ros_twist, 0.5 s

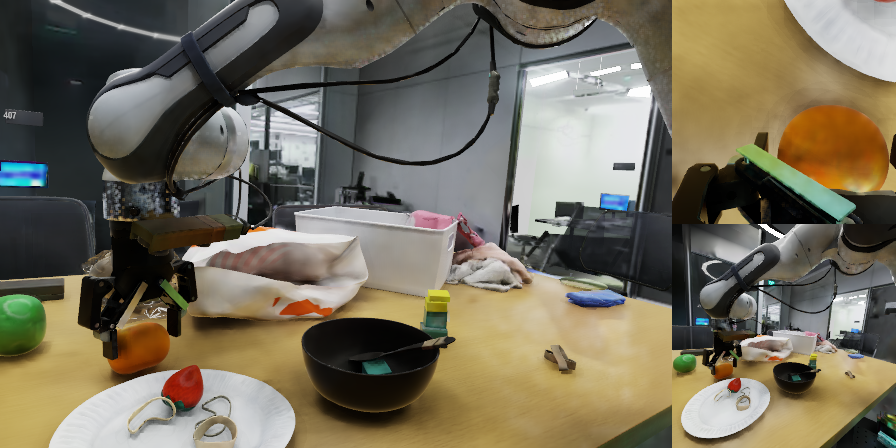R 618 213 32, -3 -1 -100, -13 99 0, 84. Camera 97 478 279, 62 -77 -13, -77 -63 6

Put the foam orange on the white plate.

twist: {linear: {x: 0.001, y: -0.001, z: -0.001}, angular: {x: 0.00, y: 0.00, z: 0.00}}
gripper: {position: 0.085}
